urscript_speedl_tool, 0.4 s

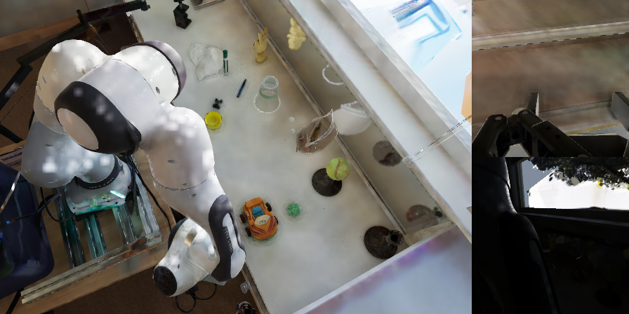R -25 994 127, 38 86 34, -42 -17 89, 79. Camera 877, 0 91 40, 100 0 0

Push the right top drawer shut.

speedl(in_tool([-0.024, 0.000, 0.015, 0.00, -0.02, 0.00]), a=5)
rq_move(30)
